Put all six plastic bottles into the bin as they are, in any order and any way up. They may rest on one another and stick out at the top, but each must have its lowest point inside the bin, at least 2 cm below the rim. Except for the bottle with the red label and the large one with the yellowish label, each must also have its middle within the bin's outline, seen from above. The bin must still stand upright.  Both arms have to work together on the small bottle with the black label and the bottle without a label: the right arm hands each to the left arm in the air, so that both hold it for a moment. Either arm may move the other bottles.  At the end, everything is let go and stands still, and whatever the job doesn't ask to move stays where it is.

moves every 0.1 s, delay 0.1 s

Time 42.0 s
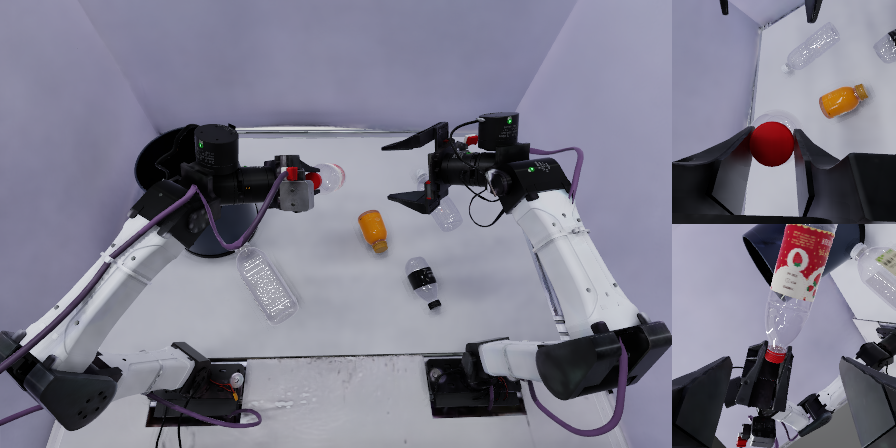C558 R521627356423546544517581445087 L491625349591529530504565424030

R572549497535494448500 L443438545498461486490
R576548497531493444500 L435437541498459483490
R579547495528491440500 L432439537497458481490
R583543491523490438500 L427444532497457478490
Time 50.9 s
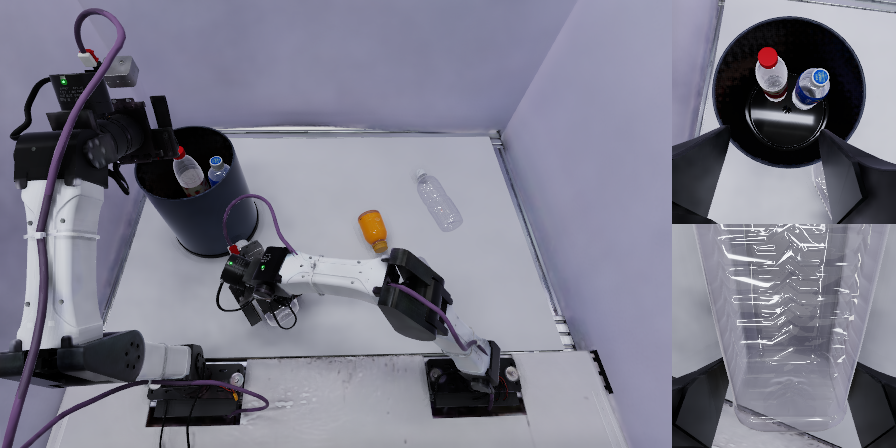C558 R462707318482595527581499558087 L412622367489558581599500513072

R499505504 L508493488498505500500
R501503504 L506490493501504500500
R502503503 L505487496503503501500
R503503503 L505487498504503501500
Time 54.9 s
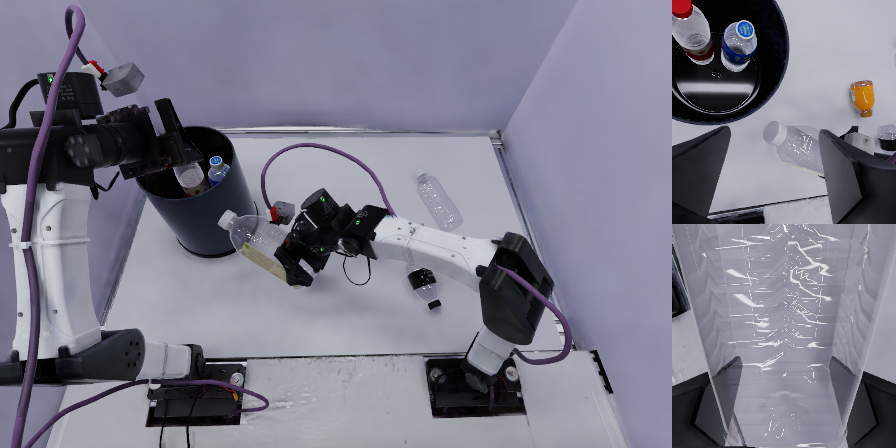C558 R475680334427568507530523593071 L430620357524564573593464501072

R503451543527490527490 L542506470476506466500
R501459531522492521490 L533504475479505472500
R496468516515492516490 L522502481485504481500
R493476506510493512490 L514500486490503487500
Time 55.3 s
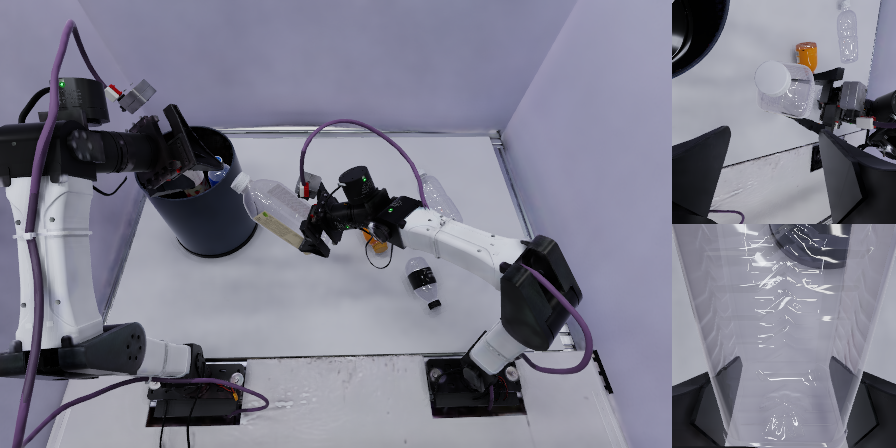C558 R479671348415549517523507597071 L440621351546566560579439506072

R491481501507493509490 L509499489493502491500
R492483498505494508490 L506500492494501493500
R492484498504495507490 L505500493495501495500
R493485498504495507490 L504500494496501496500
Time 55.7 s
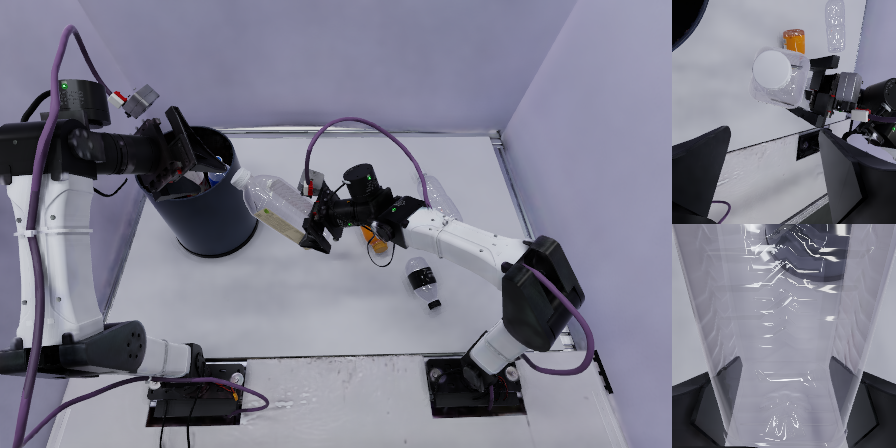C558 R479669350413546517521503598071 L442621349551566556575435509072

R494486498503496506490 L503500496498501497500
R496490499502497505490 L501500498
R498494500501498503490
hold
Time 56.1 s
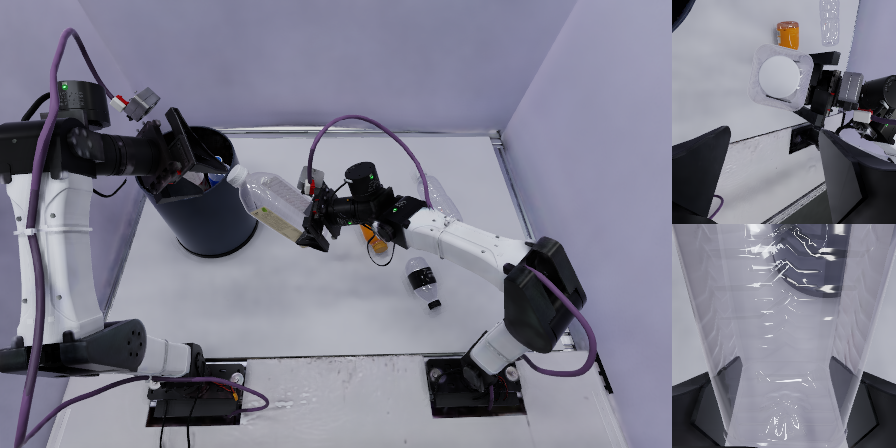C558 R477666349410541515517502599071 L443621348553565554573432510072

R501502501
R501503501
R501504500
R501504500
R501504500
R501503501
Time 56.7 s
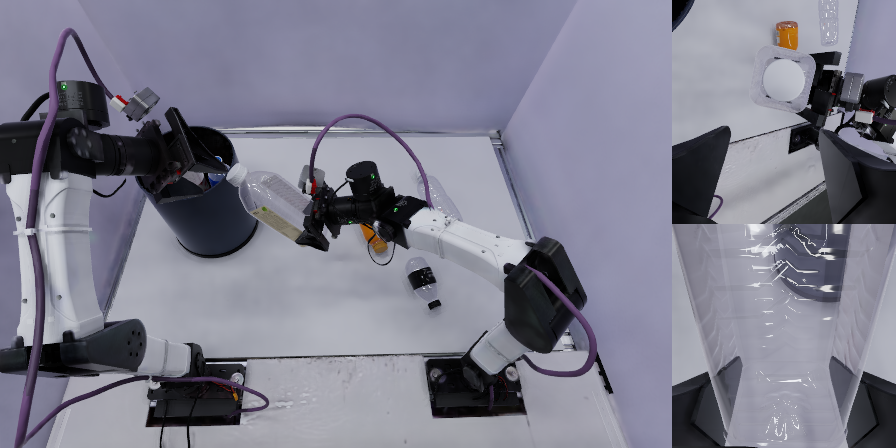C558 R477665349409539514516501599071 L443621348554565554573432510072

R501502501
R501502501
R500502501
R500502501
R500502500
hold
R500502501
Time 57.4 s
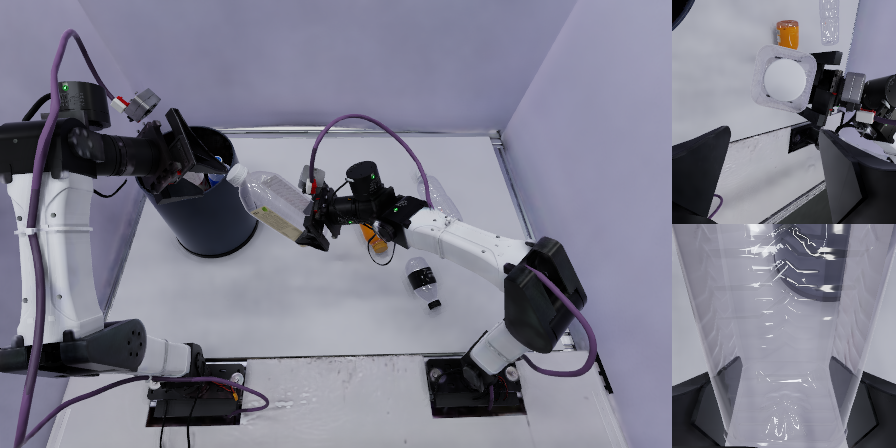C558 R477665349409539514516501599071 L443621348554565553573432510072

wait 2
L507505506502501502500
L515511513503502503500
L523518520503503504500
L527521527504502504500
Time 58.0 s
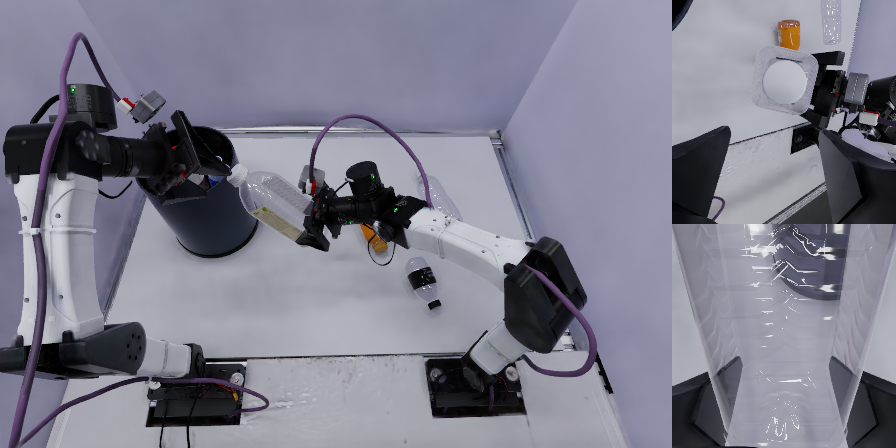C558 R477665349409539514516501599071 L446624349554566552574433508072

L521520529504499503500
L516518529503497502500
L508509523503496501500
L504503517503496500500
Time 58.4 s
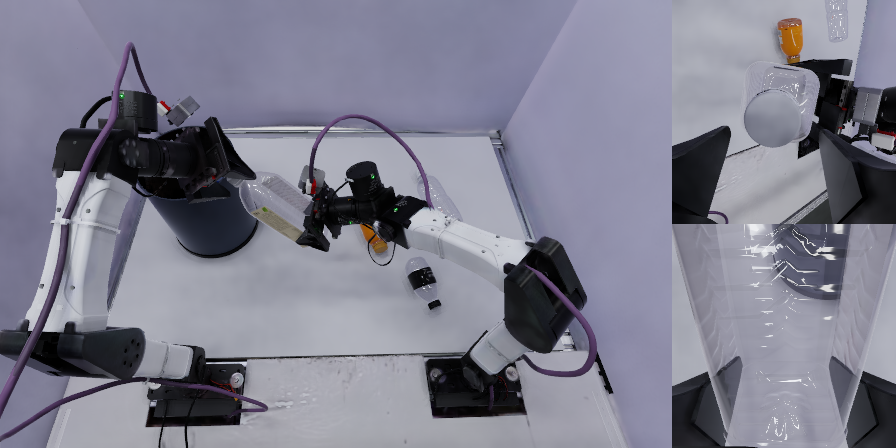C558 R477665349409540514516502599071 L453631353555567550576435504072

L501501512502497500500
L502502508
R500498500 L502502506
R500498500 L501502505
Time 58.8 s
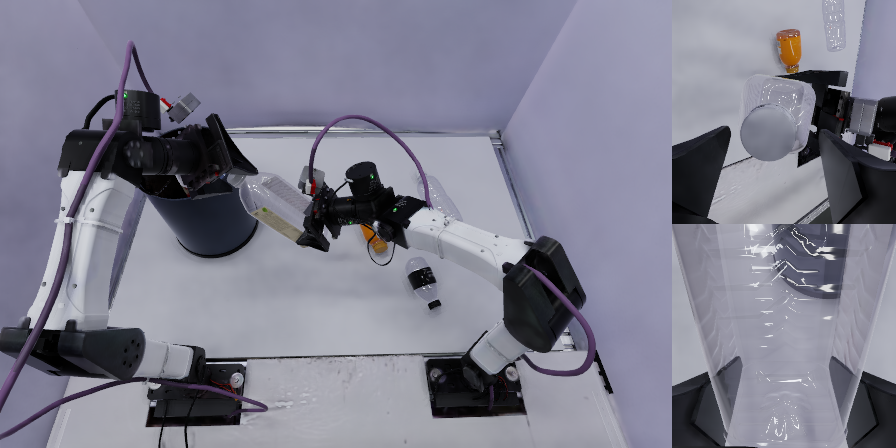C558 R477666349409540514516502599071 L453631356554565554575434504072

R500498500 L501503504
R500498500 L500503503
R500498500 L500503502
R500498500 L501502502
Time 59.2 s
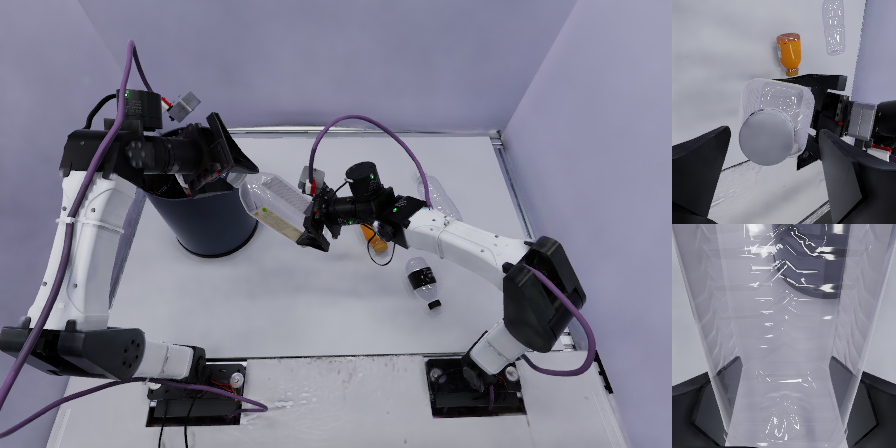C558 R477666349409540514516502599071 L453631357553565555575435505072

L501502501
L501502501
R500498500
hold
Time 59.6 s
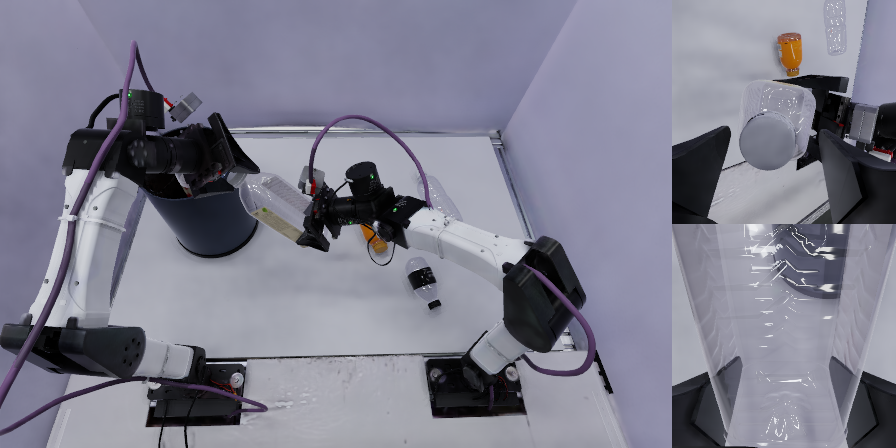C558 R477666349409540514516502599071 L454632358553565554576435505072

hold
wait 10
L500499500500500500460
L500499500500500500460
L500499500500500500460
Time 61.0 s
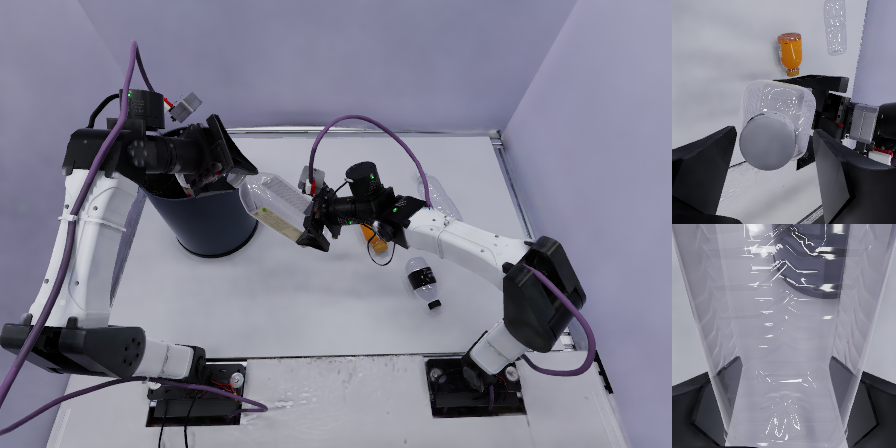C558 R477666349409540514517502599071 L454632358553566554576435505051

L500499500500500500462
L500499499500500500462
L500499499500500500462
hold
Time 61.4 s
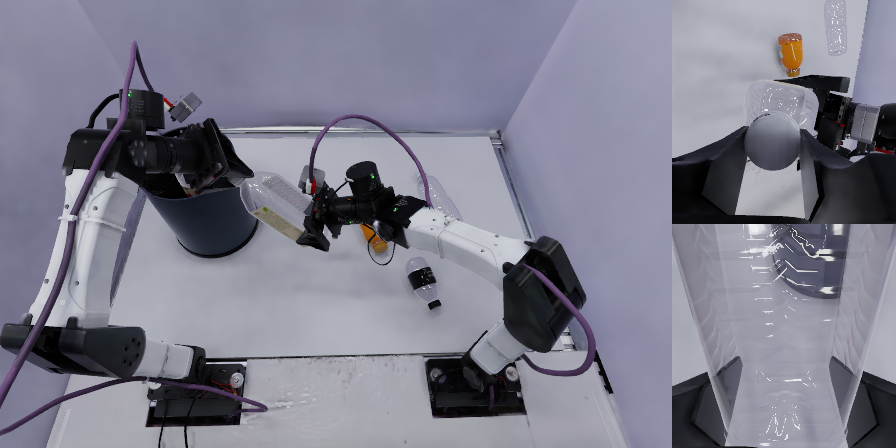C558 R478666349409540515517502599071 L453632358552566554576435505038

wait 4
R499499499500500500517
R499499499500500500517
R499499499500500500516
hold
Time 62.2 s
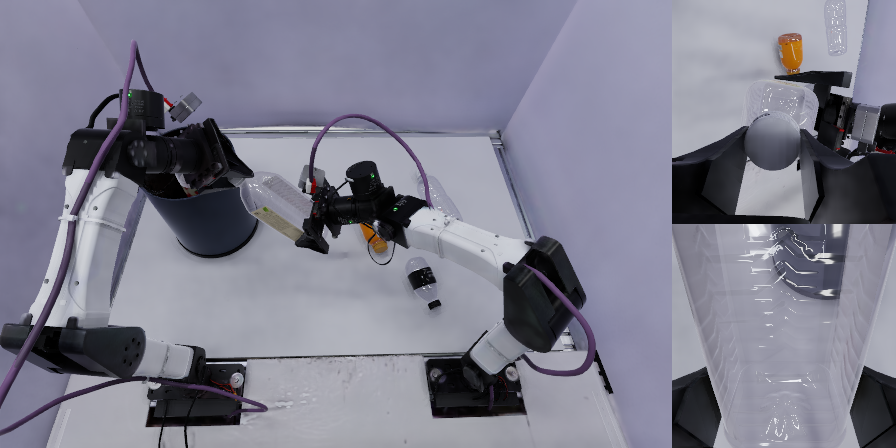C558 R477665350409539515517502599086 L453632358552566554576435505038

hold
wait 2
R512498498498500498500
R524495496496500497500
R538486493495500497500
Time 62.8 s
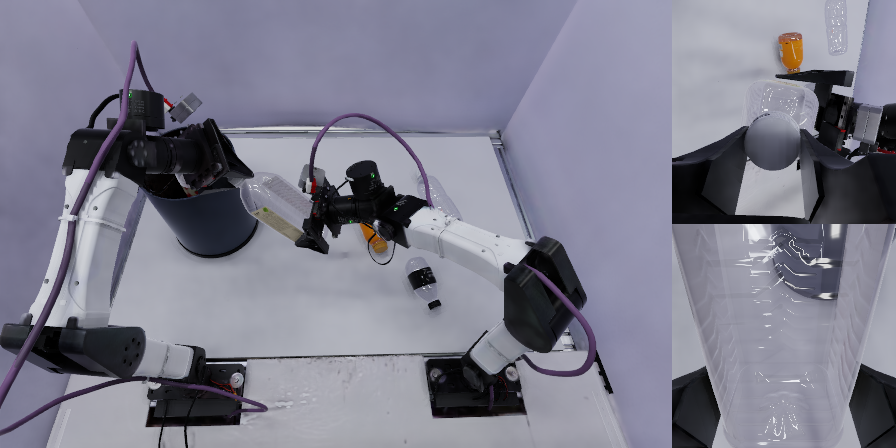C558 R478664349409540515517502599087 L453632357552566554576435506038

R548479492494500498500
R557480496492503496500
R563484502489506494500
R568502520486514489500 L497489503506499503490
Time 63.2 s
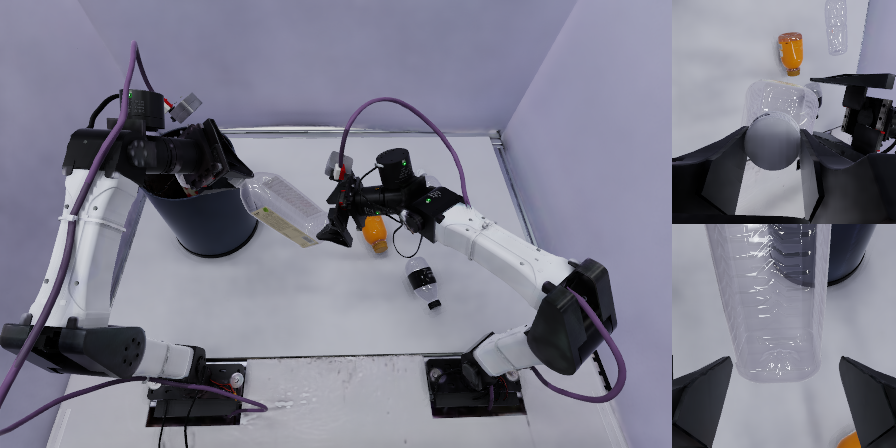C558 R492655350410540518521504598087 L453632357552566554576435506038

R569519533483520485500 L494479506512498506490
R569538541480524481500 L488456508523495511490
R568551546479527479500 L482438509533493515490
R570561546478528477500 L475420506540489518490
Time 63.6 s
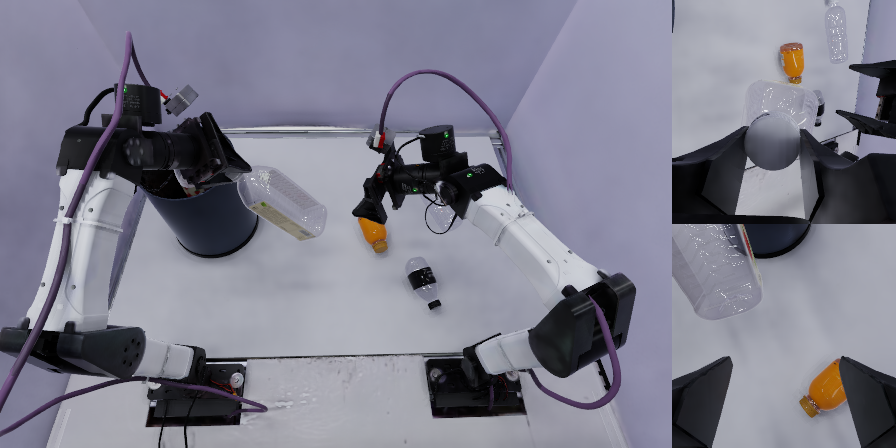C558 R513652362419550532543511590087 L452627359548564560579438502038

R574564544479528476500 L469409502544486519490
R579561538480528475500 L461406498544482521490
R582558534481527475500 L455410495542479522490
R586558525480526475500 L440430492533473529490
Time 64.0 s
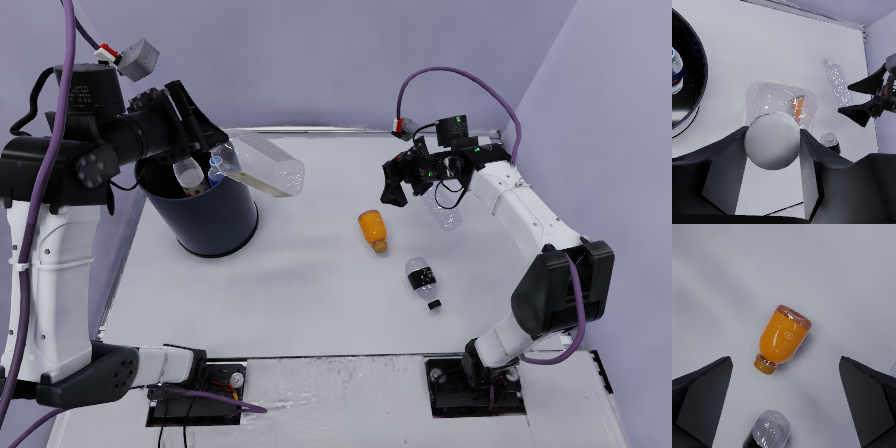C558 R530665375439567542566514574087 L447606358535546582587452491038

R588558519479526475500 L427446489525467534490
R585555510479523477500 L425473490512467536490
R580550503479521478500 L428494490501468536490
R564541496481516482500 L442508491494474530490
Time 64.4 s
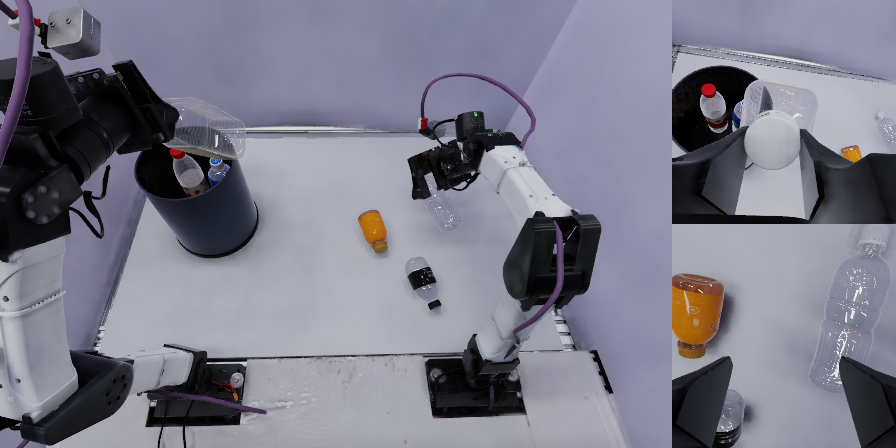C558 R555677385466583543586508551087 L432589354505527596598478501038

R551533493484512485500 L455514491490480525490
R531525490488507490500 L471509494493487517490
R518519490490503494500 L481505498496491511490
R509516491492501496500 L489500500498495506490
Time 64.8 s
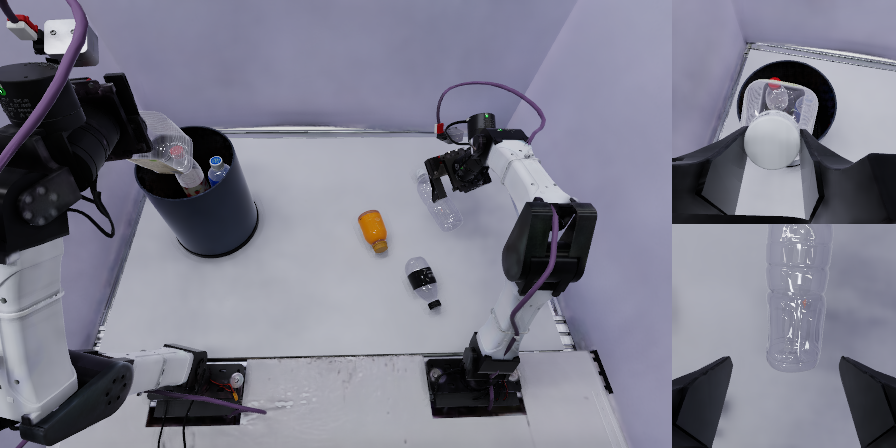C558 R571685387485591537593501537087 L419592351479532592598504521038

R506515492493500497500 L492498501500496504490
R506516492493500497500 L494498502500497503490
R505516492493500498500 L495498502501497503490
R504514493493500498500 L496498502501497502490
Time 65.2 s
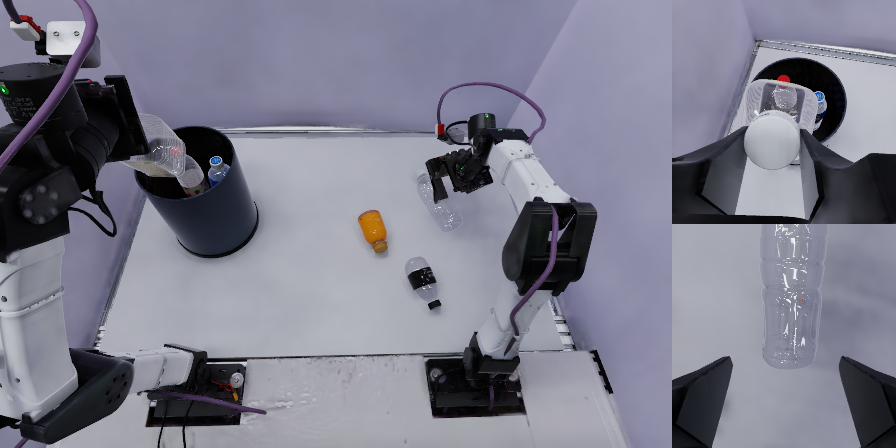C558 R572685386486592537593500536087 L417593351476532592597507523038

R503510494495500499500 L497498502
R503504497 L499498503
R502499499 L500499503
R501497501 L501499503
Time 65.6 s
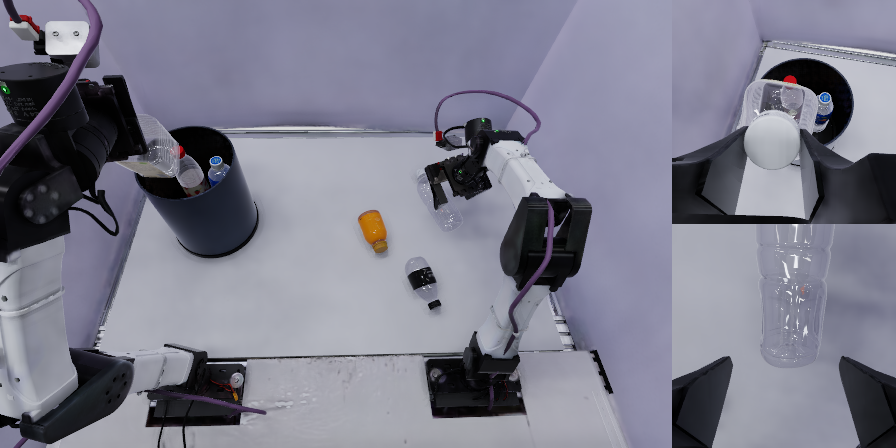C558 R573689384488595530593501536087 L416592351473532591596509525038

R499497501 L501498502
R499497501 L501499502
R499498501
R499498501
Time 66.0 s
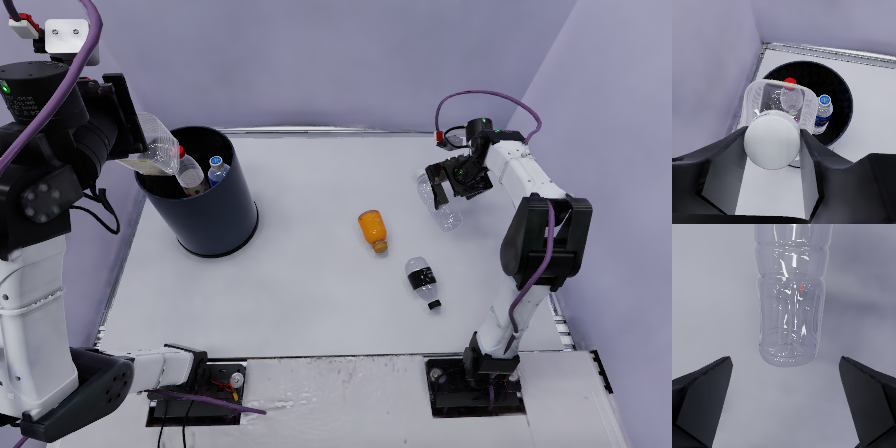C558 R573689384488595530593500536087 L416592351473531591596509526038

R499498501
R499498501 L501502500
R499498501 L501502500
R499498501 L501502500
R499498501 L501502500
R499498501 L500502500
R499498501 L501502500
R499498501 L500502500
R499498501 L500502500
R499498501 L500502500
R499508503 L503505508495503504490
R500518505 L506509516492506508490
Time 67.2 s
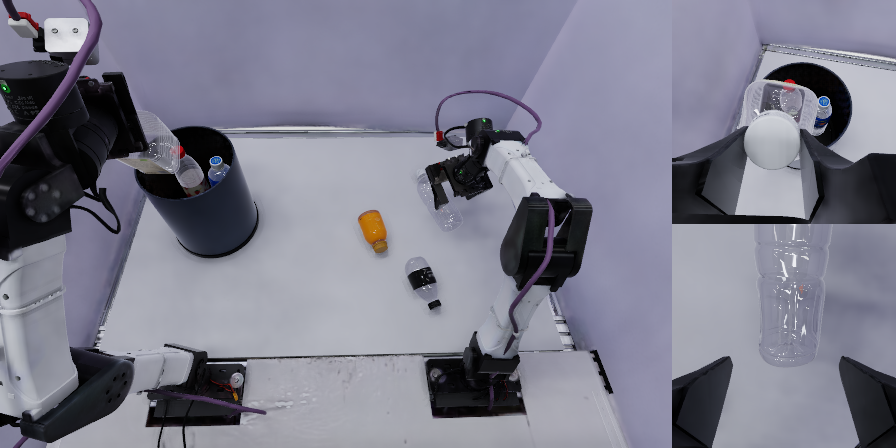C558 R573689384488595530593500536087 L416592351473530591596509526038

R501533508 L509524529486507509490
R502548508 L510534534482508509490
R500557507 L507543534480507506490
R499561507497500500500 L504546531480505505490
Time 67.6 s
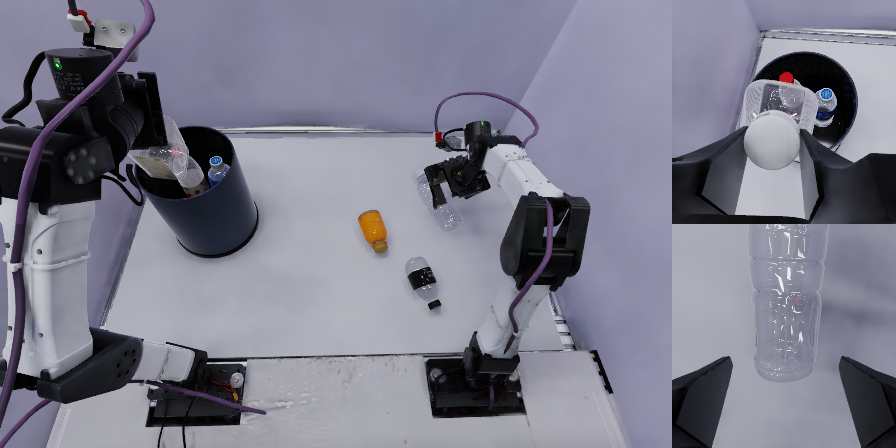C558 R573694387488593534593499536087 L419601362475542587596519519038

R499555505 L500548526482503502490
R499547504 L498551523482501501490
R500534502 L497556519481500499490
R500526500 L496560519481500497490
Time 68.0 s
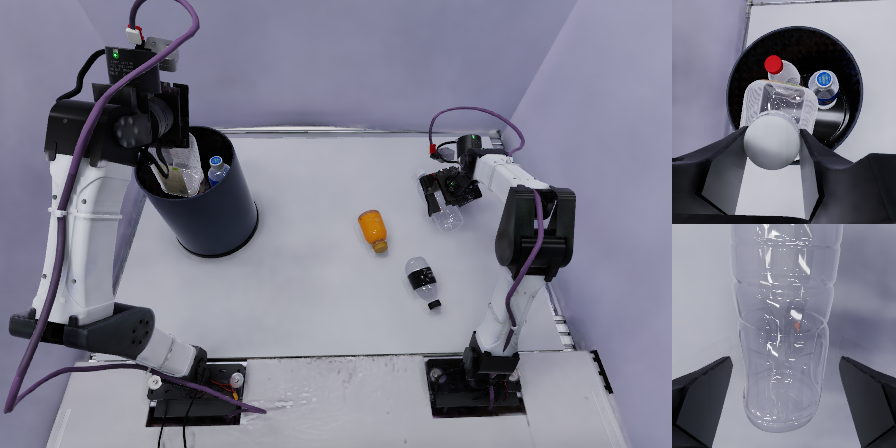C558 R573705389488594533593499536087 L420616371476557578596524512038

R500521496497500500500 L493562516483500494490
R500520494496500500500 L491561513486499491490
R500521492495500500500 L486551509492501489490
R500521491495500500500 L483543508497502487490
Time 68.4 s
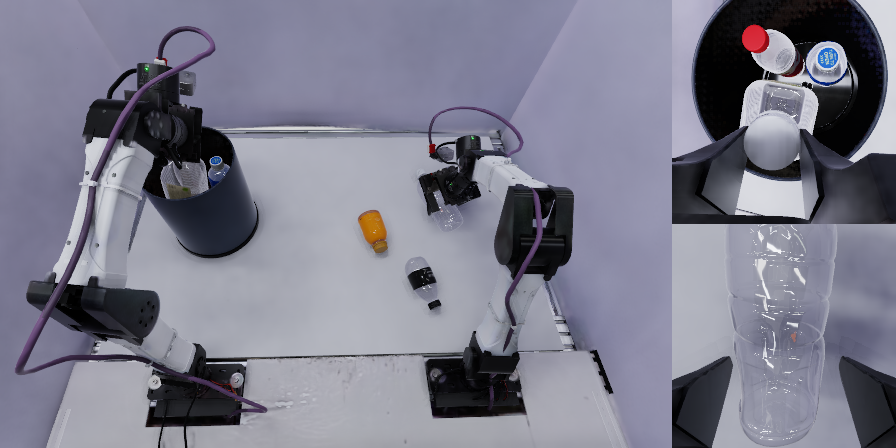C558 R573706391488593535593498536087 L418635375477571566597524508038

R500519491495500500500 L482535506500504488490
R500513493496500500500 L483525504503505489490
R500504498 L489512503506507491490
L492506503508507493490
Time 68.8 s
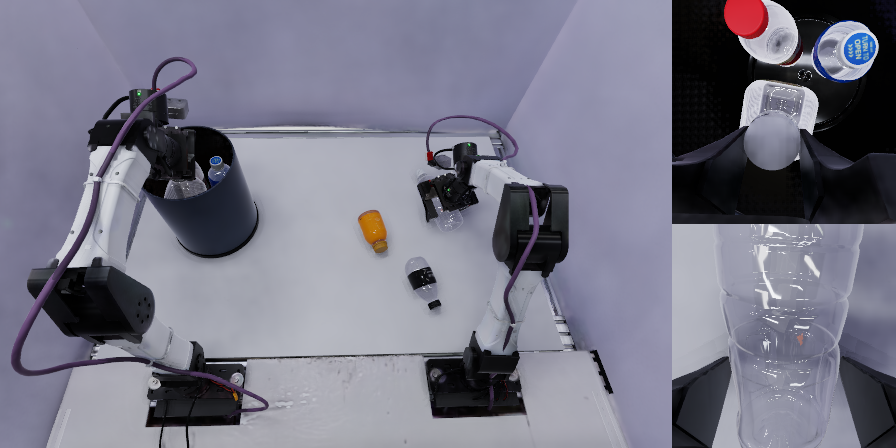C558 R573711388488594531593500536087 L410654376485580558599513509038

R500498501 L496498503507507495490
R500498501 L500493503507505497490
R500498501 L502487502506504498490
R500498501 L502488500505503499490
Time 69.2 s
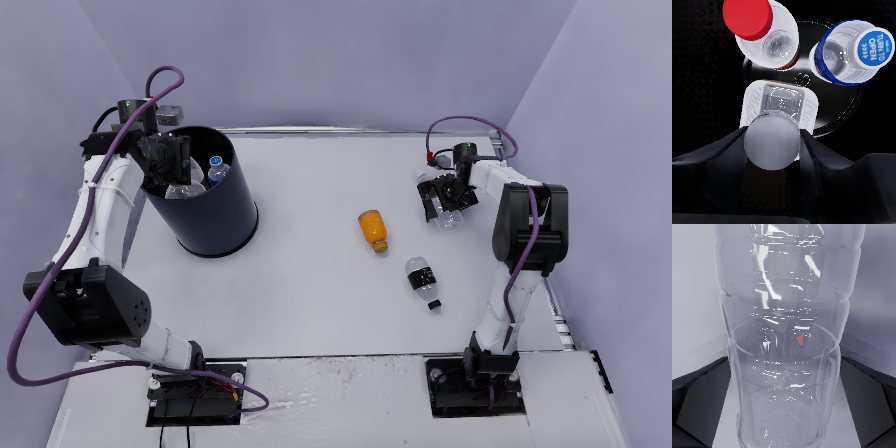C558 R573712388488594531593500536087 L408658377490579560600508506038

R500498501 L501488498504503499490
R500498501 L501489497503502500490
R500498501 L500490497503502500490
R500498501 L499493498
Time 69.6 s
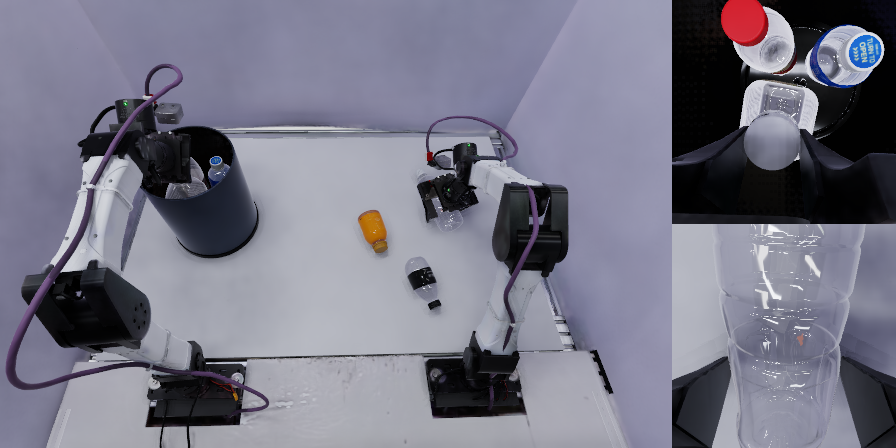C558 R573712388488594531593500536087 L409656377492578563600507504038

R500498501 L499498499
R500498501
R500498501 L500502501
R500498501 L500502501
